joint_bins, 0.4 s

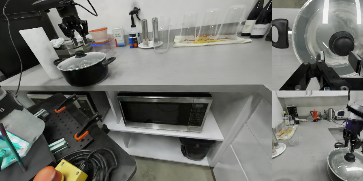R joints 18 -18 7 -154 2 137 -7, 364 172 188, 1 1 -100, -51 86 0, 50. Camera 113 -427 284, 56 59 -58, 65 -75 -13

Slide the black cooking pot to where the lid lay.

104 152 103 137 118 145 97 76
